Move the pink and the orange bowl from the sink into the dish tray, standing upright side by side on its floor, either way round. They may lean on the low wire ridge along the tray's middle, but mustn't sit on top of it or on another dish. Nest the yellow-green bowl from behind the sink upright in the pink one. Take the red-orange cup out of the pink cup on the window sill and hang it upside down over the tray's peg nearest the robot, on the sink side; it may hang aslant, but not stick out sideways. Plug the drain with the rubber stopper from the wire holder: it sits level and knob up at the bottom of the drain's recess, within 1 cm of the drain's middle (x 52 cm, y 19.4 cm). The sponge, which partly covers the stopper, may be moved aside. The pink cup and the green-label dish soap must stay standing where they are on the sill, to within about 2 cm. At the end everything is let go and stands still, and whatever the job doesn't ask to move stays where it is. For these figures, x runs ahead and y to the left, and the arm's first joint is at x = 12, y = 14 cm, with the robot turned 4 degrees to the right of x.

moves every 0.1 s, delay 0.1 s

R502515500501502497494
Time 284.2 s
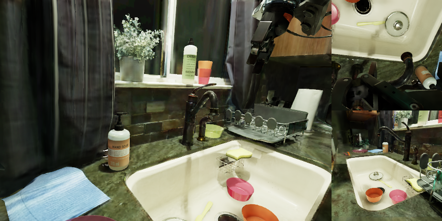C512 R563493372472596498439480424089e665430286

R503530500501504495494
R504534500502505494495
R505542502504506493493
R507545504505507492493
R509549504505508491494
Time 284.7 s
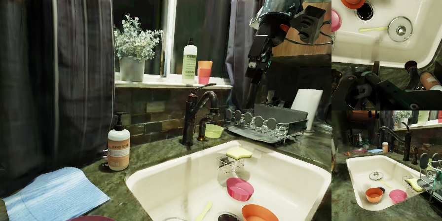C512 R563503370477597498435483426078e663430287

R510551505505508491492
R510552505505508491492
R510551505506508491492
R510551505506508491492
R510551505506508491492
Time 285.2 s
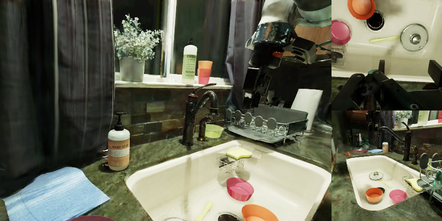C512 R565521370488599502428493431067e658429288

R510551505505508491494
R510551506505508491494
R509551506505508491494
R508551506505507492495
R508551505505507492494
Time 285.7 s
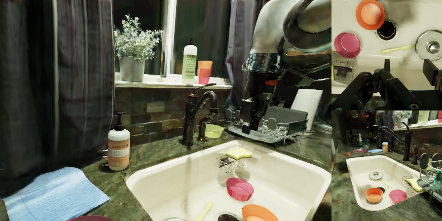C512 R568540369499600507422504437053e651427292

R508551504505507493494
R508551504504506493500
R508551503504506493500
R508551503503506494500
R508552502503506494500
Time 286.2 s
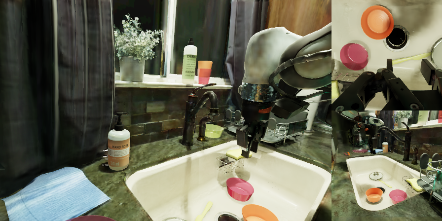C512 R571556369509599510419513443047e641425299

R507552501503505495494
R507552500503505496494
R506552499502504496500
R506553498501504497500
R505553497501504497500
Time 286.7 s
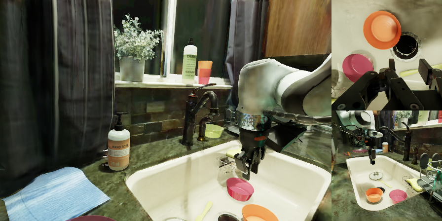C512 R575576369518597513417523448041e629427315

R503552497501505498500
R502552498500505498500
R501549500500504499500
R500544501500504499500
R499538501500503499500
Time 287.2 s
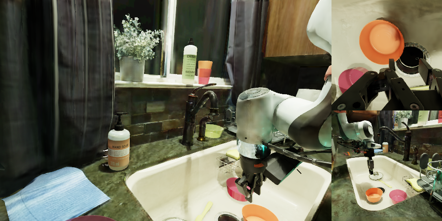C512 R578592367523596514417527452041e622432332

R497527502
R496521502
R497517503
R498515503502501501500
R499514503
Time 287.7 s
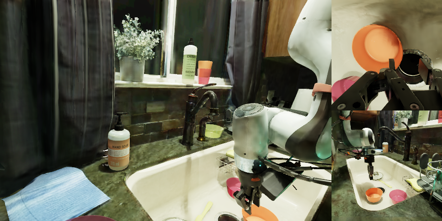C512 R579603366526596513416529453041e615439343

R498513502
R498512502501501501500
R498512502
R498511502
R498508503
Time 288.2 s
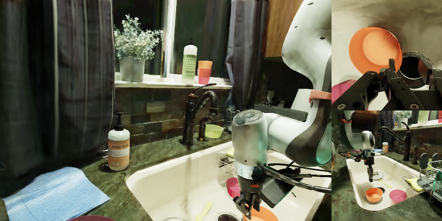C512 R580607365526596513416529454041e612441346

R498505503
R498502503
R498501503
R498501503
R498500503
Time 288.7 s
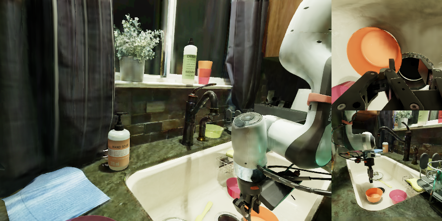C512 R580609366526596513416529454041e611443347

R499500502
hold
hold
hold
hold
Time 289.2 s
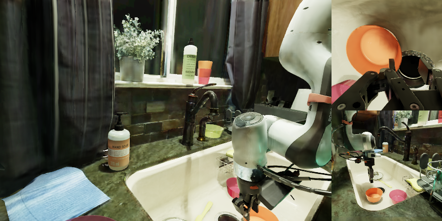C512 R579609366525596514416529455041e611443347

R503510502
R505519504
R507528506
R508533506
R507535507
R506534507
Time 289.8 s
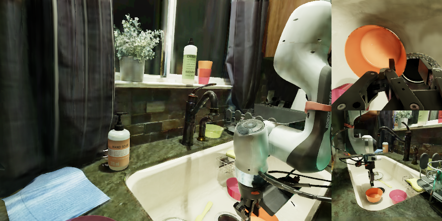C512 R581614368525596514416529455041e609446350

R502525505
R499515503
R497507501500501500460
R497502501500500500460
R498499501501500500462
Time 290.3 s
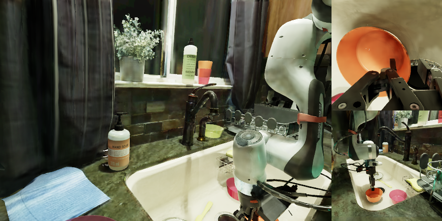C512 R584622369526596513416529455038e604453356

R499499501500500500472
R499499500500500500482
R500499500500500499492
hold
hold
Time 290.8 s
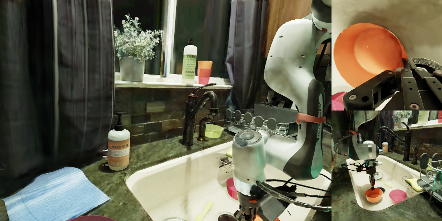C512 R583623370525596514416529455003e604454355

hold
hold
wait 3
R501483500
R501466500
R501448501
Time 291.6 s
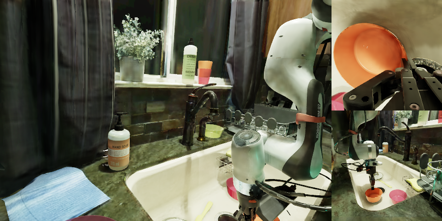C512 R582622369526596513415529455003e605452354

R504434500
R509445500
R513461499
R514478497
R512490496
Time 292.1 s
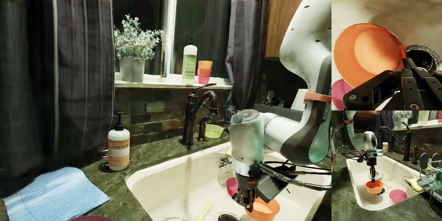C512 R580607370526596514416529455003e612442346

R509495497
R507496498
R505496500
R503496500
R501496500
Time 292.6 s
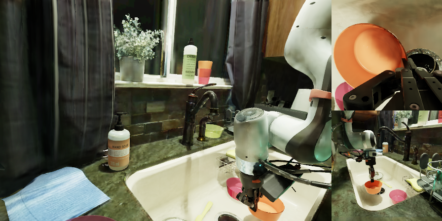C512 R583606369527595513416530455003e614440345

R500498500
hold
hold
hold
hold
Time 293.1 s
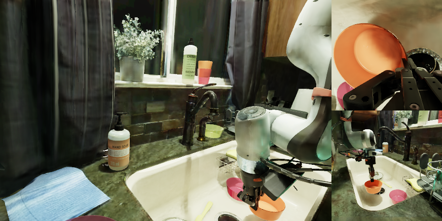C512 R583605370526595514416530455003e615439343

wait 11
R504483505500498501497
R508464510500496501497
R515442516500494501497
R521424520502492501497
R528413521503490500497
R526431513504492499497
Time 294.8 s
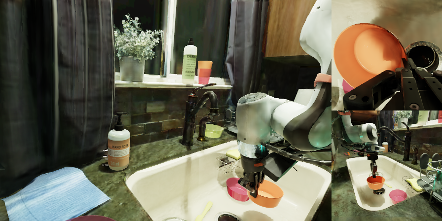C512 R584593375524596512418526450003e622433335

R527431510504492498497
R528431509503492498497
R528424512502491498497
R528418516502490499497
R528415516502490500497
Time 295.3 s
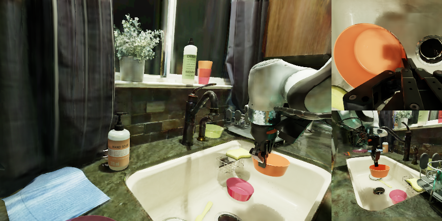C512 R591568381524596516423528442003e636426310

R529417518502489501497
R529419521501489501497
R531425528501487501497
R532430535500486500497
R530445536500487500497
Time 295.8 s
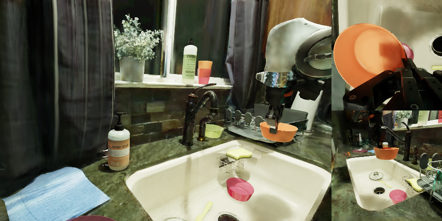C512 R602540391521596521432530433003e651427290

R529457537499488500497
R529467538500489499497
R524476531500492498497
R525480534500492497497
R526483538500491496497
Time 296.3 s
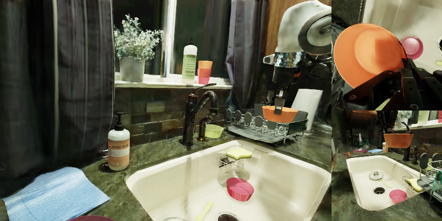C512 R611527403515596523441527424003e656428287

R530485544500490496497
R526488539500492496497
R526491542501491497497
R525493546502490497497
R528495551502489498497
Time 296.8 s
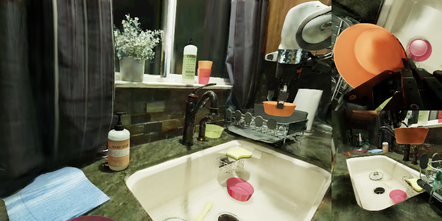C512 R619523413513596523450527418003e655427292

R524496544502492498497
R525497546502492497497
R525497547502491497497
R527497551502489498497
R523497545501491498497
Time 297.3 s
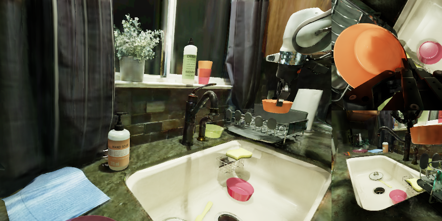C512 R626522425511596525458527413003e654426299

R523498546501491499497
R521498547501491499497
R522498551501490500497
R518498544501492500497
R518498545501491499497
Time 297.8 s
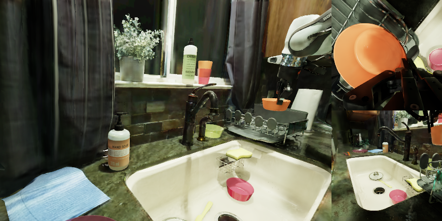C512 R637522439508596527470528409003e651425310

R519498547501491499497
R521498551502490499497
R518498545502492499497
R520499547502491499497
R520499548501490499497
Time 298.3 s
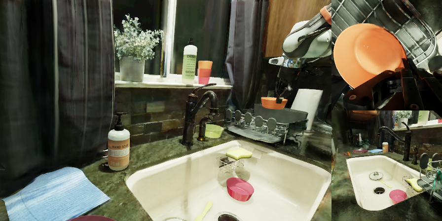C512 R644522452505596527480528406003e647426320

R523498552501489499497
R520498546501492498497
R522499546501492498497
R522500545500491498497
R523499544500491498497
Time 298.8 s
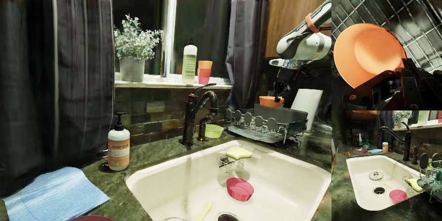C512 R651522466501596529490529405003e643429332

R522499540499492498497
R516499531499494498497
R512499527499495499497
R509499524499495499497
R508498522499496500497
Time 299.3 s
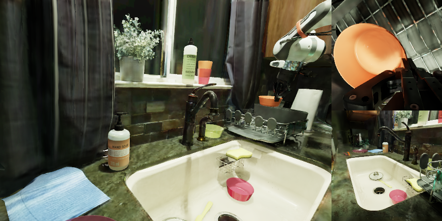C512 R658522476500596530499530404003e640433342

R507498519499496500497
R506499517499497500497
R504499516499497500497
R503500516500497500497
R503500515500497500497
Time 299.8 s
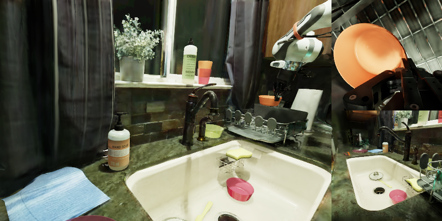C512 R661522480500596529502529404003e639435346

R502500513
R501499511
R499499508
R498499507
R498499506
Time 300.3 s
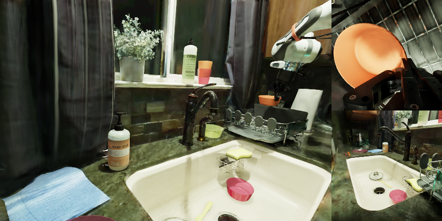C512 R662522483500595530504530405003e639436349

R498499505
R499499505
R499500503
R500500502
hold
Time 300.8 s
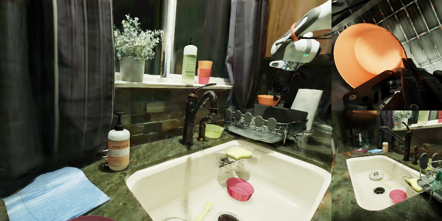C512 R661522484499596529504529405003e639437350

hold
hold
hold
R502513505
R506526512
R507532515
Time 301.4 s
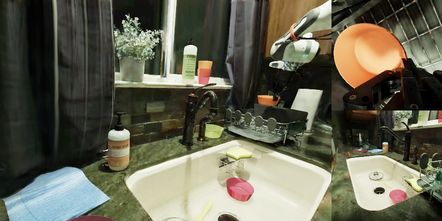C512 R661523485498596529504529404003e639438351

R509540518
R509544519
R508544519
R506541515
R504535512
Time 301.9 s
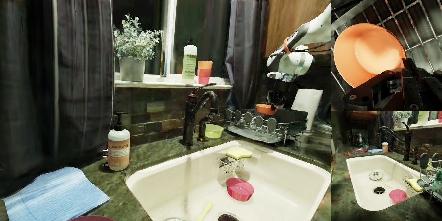C512 R663537488498596527504527404003e638443358

R503527509
R502521507
R502512505
R502510504
R501508504
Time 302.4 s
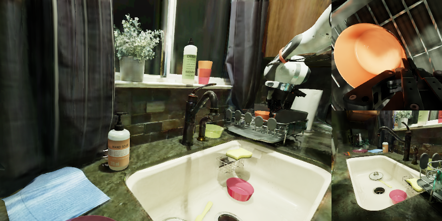C512 R664548490498596527504527404003e638447363

R501509503
R501510503
R501510502
R502510502
R502508502
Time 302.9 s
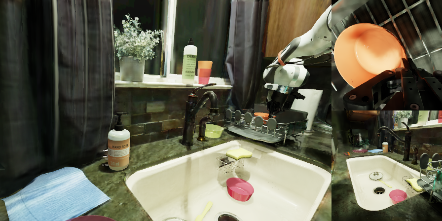C512 R664552490498596527504527404003e638448365

R502505501
R501503501
R501502500502500499527
R501502500502500499527
R501502500502500499525
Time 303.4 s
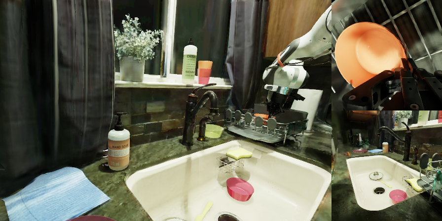C512 R664553490498596527504527404010e638449365

R501502500502500499516
R501502500502501499506
R501502498
R500501498
R499500498
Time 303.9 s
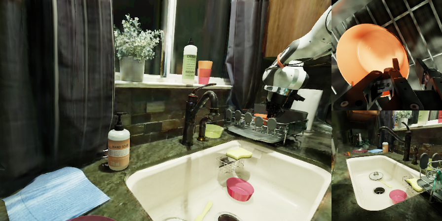C512 R665554491499596529504529404031e638449365

R499498498
R498498498
R498497498
R498498498
R498497498
R499498498
R499498498
hold
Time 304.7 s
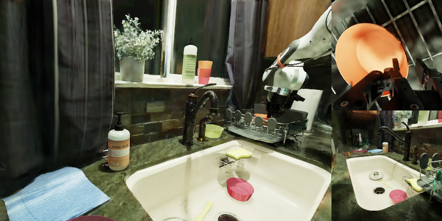C512 R664554491499596529504529404031e638449365

hold
hold
hold
hold
R501485496
R500471492
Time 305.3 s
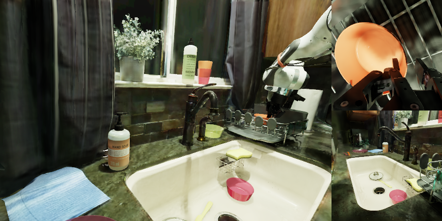C512 R664554490499596529504529404031e638448364

R494450487
R488436480
R480444471497502500500
R474458463497505500500
R472473458497508499500
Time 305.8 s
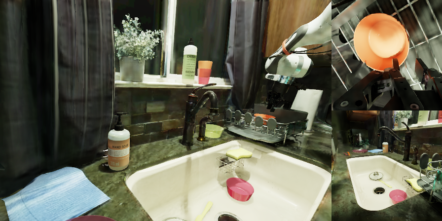C512 R661538489498595532502532405031e638442357

R480488465496506499500
R480495465497507499500
R481498465498509498500
R478499462499511498500
R482497470500509498500
